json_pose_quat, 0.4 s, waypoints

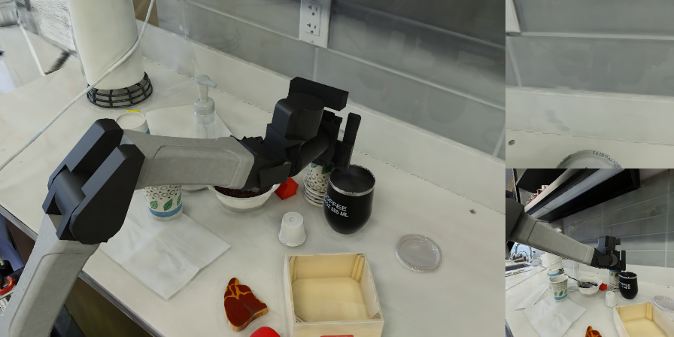R 641 1 129, 93 30 -20, 31 -95 0, 74. Camera 41 -487 696, 50 59 -64, 77 -64 0
{"arm": {"position": [0.641, 0.001, 0.129], "rotation": [0.100, -0.764, -0.120, -0.626], "gripper": 0.074}}

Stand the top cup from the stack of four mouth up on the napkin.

{"arm": {"position": [0.641, 0.001, 0.128], "rotation": [0.100, -0.765, -0.120, -0.625], "gripper": 0.066}}
